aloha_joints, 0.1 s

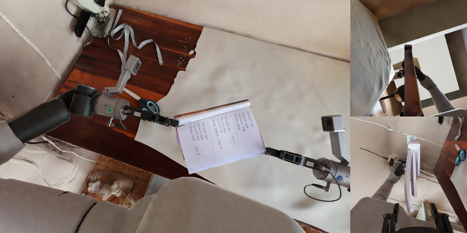R joints 25 88 -51 -111 113 43 60, 276 -134 243, -3 100 4, 27 5 -96, 56. L joints 89 84 -67 -121 -120 45 -47, 267 125 254, 6 -100 -4, -28 -5 96, 26. Camera 106 68 756, 34 11 -94, 32 -95 0
[1.550, 1.459, -1.173, -2.115, -2.101, 0.780, -0.827, 0.37, 0.439, 1.541, -0.890, -1.930, 1.964, 0.752, 1.053, 0.80]

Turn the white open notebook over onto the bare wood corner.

[1.548, 1.483, -1.175, -2.098, -2.097, 0.787, -0.839, 0.00, 0.436, 1.543, -0.893, -1.971, 2.002, 0.729, 0.990, 0.65]
